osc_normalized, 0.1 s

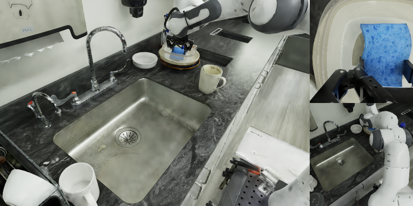R 690 -442 70, 14 -28 -95, -92 -40 -1, 59. Camera 205 449 542, 44 -63 -64, -80 -60 5

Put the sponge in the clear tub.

[-0.001, -0.001, -0.015, 0.000, 0.000, 0.000, 0.55]
